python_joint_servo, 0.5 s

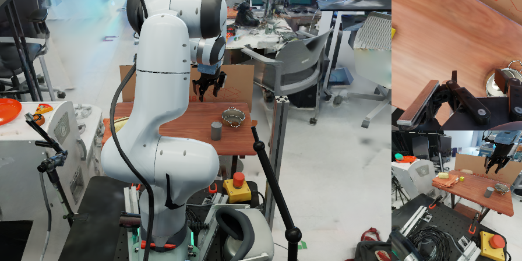R joints -3 23 -6 -114 9 144 131, 639 -84 120, 15 5 -99, 55 -84 4, 61. Camera -554 -116 845, 80 6 -60, 7 -100 0
arm.servo_j([-0.051, 0.399, -0.101, -1.987, 0.160, 2.511, 2.291])
arm.gripper.move(0.061)

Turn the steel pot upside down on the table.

arm.servo_j([-0.097, 0.546, -0.146, -1.804, 0.241, 2.500, 2.448])
arm.gripper.move(0.062)
